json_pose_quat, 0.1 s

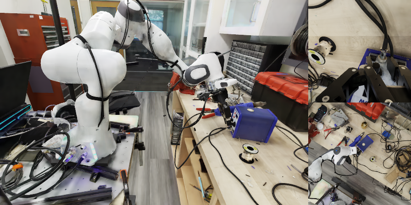R 586 128 68, 33 -39 -86, 23 92 -33, 32. Camera 209 -479 465, 2 90 -44, 100 -1 3
{"arm": {"position": [0.586, 0.128, 0.068], "rotation": [0.186, 0.082, 0.961, -0.188], "gripper": 0.032}}

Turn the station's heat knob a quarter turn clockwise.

{"arm": {"position": [0.589, 0.124, 0.071], "rotation": [0.183, 0.086, 0.960, -0.193]}}
